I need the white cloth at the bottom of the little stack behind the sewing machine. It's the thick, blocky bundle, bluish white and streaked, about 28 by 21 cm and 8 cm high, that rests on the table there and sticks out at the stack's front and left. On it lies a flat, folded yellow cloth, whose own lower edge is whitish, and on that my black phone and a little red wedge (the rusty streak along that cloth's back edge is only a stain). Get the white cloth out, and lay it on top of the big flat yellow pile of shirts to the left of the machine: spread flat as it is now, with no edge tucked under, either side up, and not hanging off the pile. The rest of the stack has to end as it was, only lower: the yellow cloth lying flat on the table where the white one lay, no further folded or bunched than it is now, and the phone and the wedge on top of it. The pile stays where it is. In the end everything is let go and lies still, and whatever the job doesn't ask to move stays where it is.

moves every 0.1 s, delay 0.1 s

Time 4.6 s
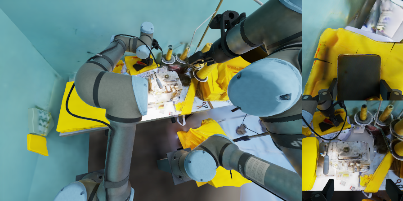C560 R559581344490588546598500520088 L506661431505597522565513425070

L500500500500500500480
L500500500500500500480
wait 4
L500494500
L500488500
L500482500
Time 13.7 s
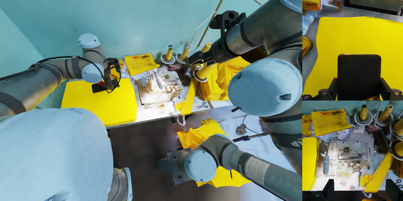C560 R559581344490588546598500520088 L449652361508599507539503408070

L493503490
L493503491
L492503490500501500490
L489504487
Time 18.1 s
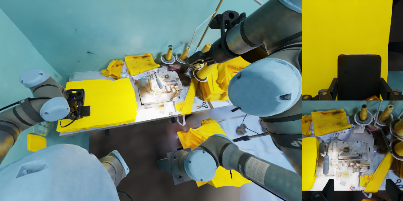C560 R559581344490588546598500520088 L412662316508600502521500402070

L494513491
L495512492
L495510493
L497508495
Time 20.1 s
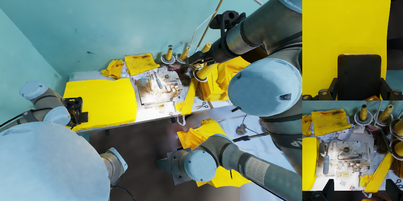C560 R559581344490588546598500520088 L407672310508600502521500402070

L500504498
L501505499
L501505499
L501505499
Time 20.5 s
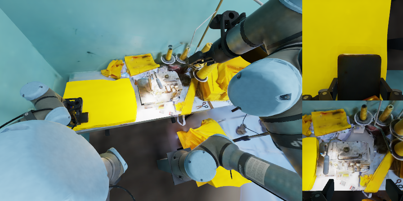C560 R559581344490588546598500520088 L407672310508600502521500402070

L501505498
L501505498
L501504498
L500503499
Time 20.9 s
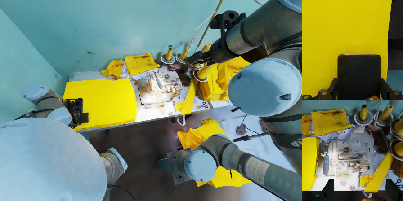C560 R559581344490588546598500520088 L407673310508600502521500402070

L500503499
L500502499
hold
hold
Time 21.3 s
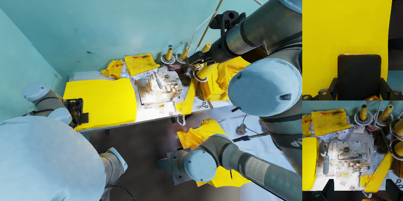C560 R559581344490588546598500520088 L407674310508600502521500402070

hold
L501501500500501499514
L501501500500501499512
L500500500500500500512
L499499500500500500505
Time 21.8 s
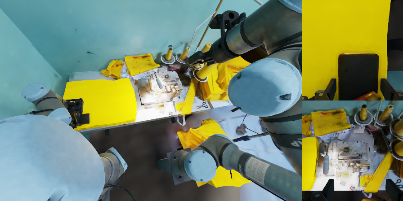C560 R559581344490588546598500520088 L407674310509600501521500402082

hold
hold
hold
hold
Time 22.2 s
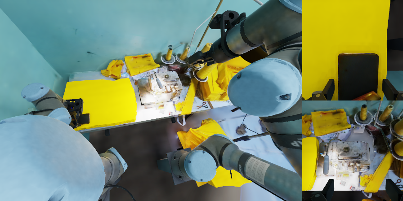C560 R559581344490588546598500520088 L407674310509600501521500402082

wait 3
L500494500
L499488500
L499484500
L499487500
L499487500
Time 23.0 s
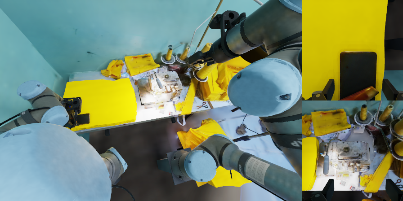C560 R559581344490588546598500520088 L407669310509600501521500402082

L499486500
L499484500
L499487499
L499493499
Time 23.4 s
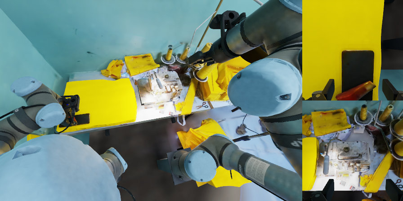C560 R559581344490588546598500520088 L406664310509600501521500402082

L500498500
hold
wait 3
R497502505 L502497504500497500500
R494504509499500501500 L504493508500495500500
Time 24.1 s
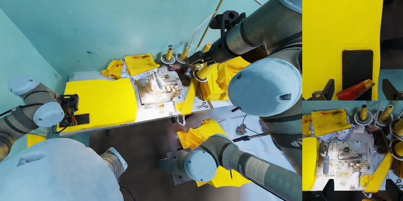C560 R559581344490588546598500520088 L406663310509600502521500402082

R491505513498501501500 L506490511500493499500
R491505513 L506491511500494499500
R491505513498501500500 L506491512500493499500
R491505513 L506491512500493499500
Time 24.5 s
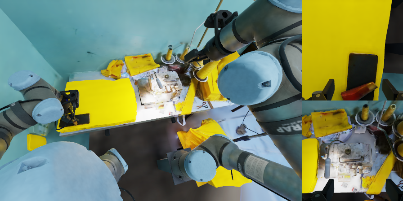C560 R556584349490589544598501519088 L408660314510600503530500404082

R493504510 L504493509500495499500
R493503510499500501492 L504494508499495499500
R492504511498501501492 L505493509499495499500
R491505513498501501493 L507491512499493499500
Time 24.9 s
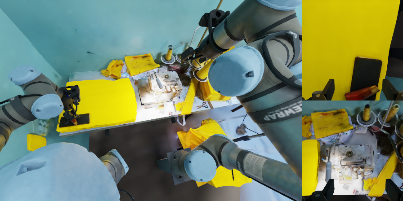C560 R553585353490590542598502519080 L410657318511599503537498407082

R491505513 L507492512500494500500
R491504513499500501500 L506492512500493500500
R490504513498500501500 L506492511500494499500
R493503510 L504493509500495499500
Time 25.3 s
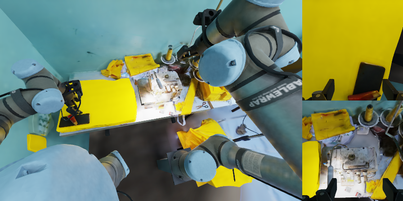C560 R550587357489591540598504518080 L412654322511599503545498410082

R493504510499501501500 L506495509500495499500
R493504511 L506496510500494499500
R491505513498501501500 L508495512499493499500
R491505513 L508495513499494499500
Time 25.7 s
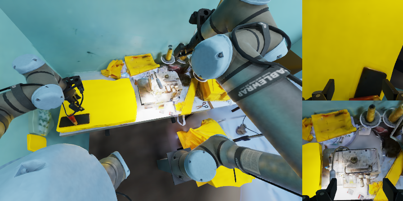C560 R547589361489591539598505517080 L414652326512599504551498414082

R491505513498500501500 L508495513500494499500
R491505513499501501500 L507495512500494499500
R493503510 L506496509500495499500
R493503510499501501492 L506497510500495499495
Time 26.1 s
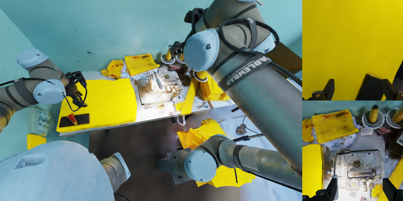C560 R544591366488592537598506516080 L417650330513599505557497418082

R492504511498500501492 L507498511500494499495
R490505513498500501492 L508498513500493499500
R491505513 L508498513500493499500
R491505513499501501500 L508498512500494499500
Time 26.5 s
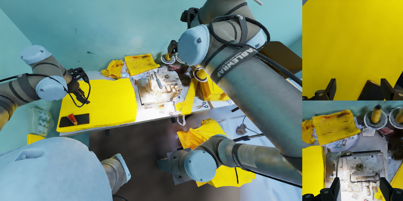C560 R541592370487593536598507516072 L419649335513599506564496423077

R491505513 L508497513500494499500
R493503510498501501500 L507498509500495500500
R493503510 L507499510500495499500
R493504511 L508499511500494499500
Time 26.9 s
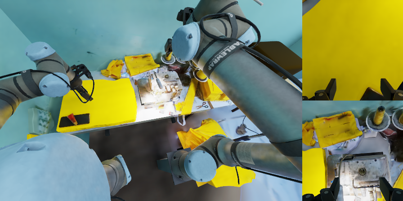C560 R538594374487593534599509515072 L422649338514599507569496427077

R491506513498500501500 L509499514500493499500
R491506513 L509499513500493499500
R491506513498501501500 L509499514500494499500
R492506513 L509499514500494499500
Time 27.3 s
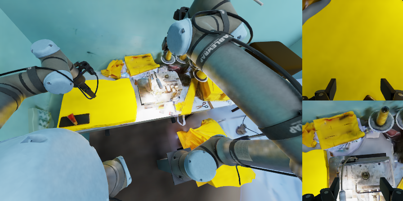C560 R535596378486594532598510514072 L425648343515599508575494434077

R493503510499501500500 L507499510500495499500
R494504509498500501492 L507499510500495499494
R493505510498500501492 L508499511500494499494
R493508512498501501492 L509499514500493499494
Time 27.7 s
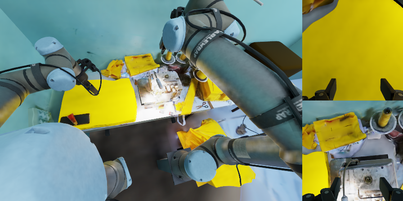C560 R533598382485594530598511514063 L428648348515598509579494439071

R493507513 L509499514500493499500
R493507513498501501500 L509499514500494499500
R492507513 L510499514500494499500
R494505509 L507499510500495499500
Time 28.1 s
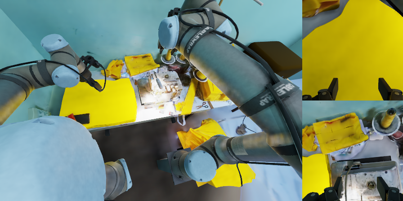C560 R530600386485595528599512512063 L431647353515598511584493446071

R495506509 L507499510500495499500
R495506510499500501500 L507499511500495500500
R494509513 L509499514500494499500
R494508512498500501500 L509499514500493499500
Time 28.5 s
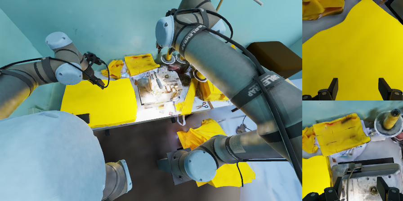C560 R529603390484595527598513512063 L434647357515598512587492452071

R494509512 L509499514500493499500
R495508512498501501500 L509499514500493499500
R496507510 L507500510500495499500
R497507510499501501493 L507500510500495499493
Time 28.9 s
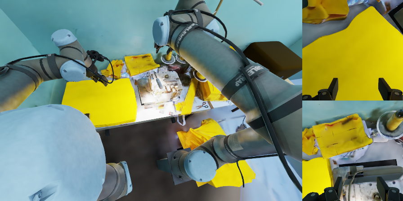C560 R527606394484595526598514511063 L437646362516598513591490460071

R496508510500500500493 L508499511500495500493
R496510512500500500494 L509499514500494499494
R496510512499499501500 L509499514500493499500
R496510512 L509499514500493499500
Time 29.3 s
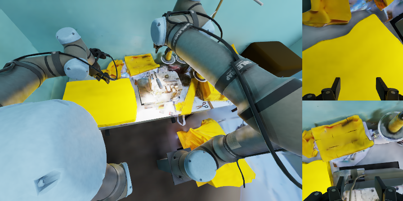C560 R525609398483595525598514511056 L440646366516598514594489466064

R496510512 L509499514500493499500
R496507509 L506500510499495499500
R497508509 L507500510500495499500
R498509510 L508499511500495499500
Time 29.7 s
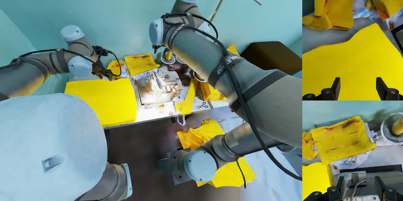C560 R524612401482595524598515511056 L443646370516598515596488474064

R498512512499500501500 L509499514500494499500
R498511512 L509499514500494499500
R497511511 L509499513500493499500
R497512511 L509499513500493499500
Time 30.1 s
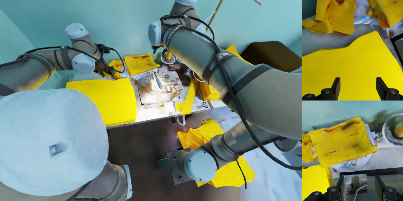C560 R523616405482595523598516511056 L446645375516597517597487481064

R498509509 L507499511500495500500
R499509509499500501494 L508500510500495500494
R498510510499500501494 L508500511500495499494
R498513511499500501494 L509499514500493499494
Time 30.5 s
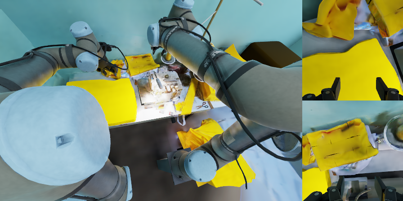C560 R523620408481596523598517511050 L449645379515597518598487489058

R498512511 L509499514500494499500
R499512511 L509499513499493499500
R498512512499500501500 L508499513499493499500
R499510509 L507500510500495499500
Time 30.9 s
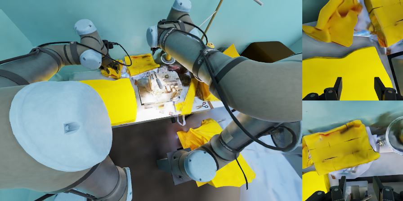C560 R522624412480596522598517511050 L452644385515597519599485497058

R498509509 L507500510500495499500
R499510509 L508500511500495499500
R498512512500499501500 L509500513500493499500
R499512511 L509500513500494499500
